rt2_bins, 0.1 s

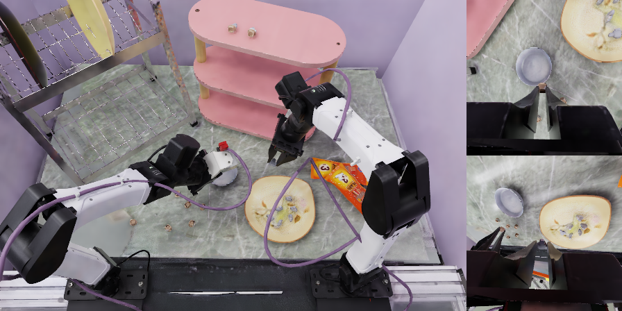R 288 -119 157, 13 22 -97, -30 -92 -25, 20. L 265 51 96, 41 -63 -66, -90 -38 -19, 13. Camera -174 7 947, 51 -2 -86, -1 -100 1

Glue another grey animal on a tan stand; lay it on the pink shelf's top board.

0 128 146 127 131 129 107 227 123 132 134 106 121 137 236
